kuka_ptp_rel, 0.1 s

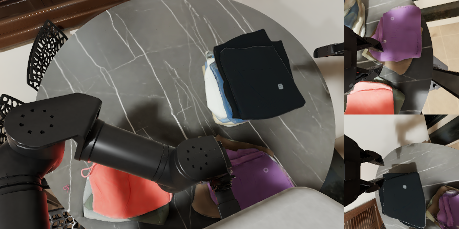R joints -126 -68 117 -80 59 -63 19, 548 -438 310, 48 8 -87, -3 100 8, 45. L joints -92 15 -116 -122 -6 30 -61, 266 -71 102, 1 -10 -99, -16 98 -10, 46. Camera 164 62 844, 41 -5 -91, -12 -99 0

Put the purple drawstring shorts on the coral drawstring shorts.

R: GRIP(45.9)
L: PTP_REL {A1 0.09, A2 0.00, A3 -0.06, A4 0.07, A5 -0.01, A6 -0.02, A7 0.06}
L: GRIP(46.0)
